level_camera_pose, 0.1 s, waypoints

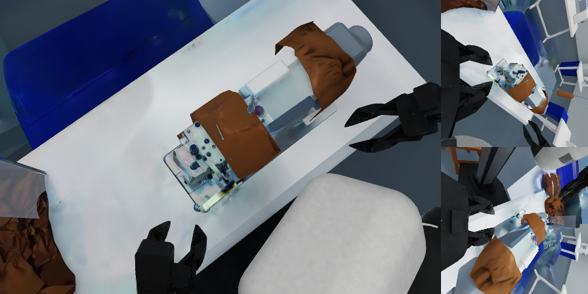R 287 809 198, -68 72 -11, -16 0 99, 40. L -73 740 -1, 12 75 65, 99 -4 -13, 47. Camera 1015, 0 98 21, 100 0 0
R572702299432572489484500599040 L482685250512575565599496487047

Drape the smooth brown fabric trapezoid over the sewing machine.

done
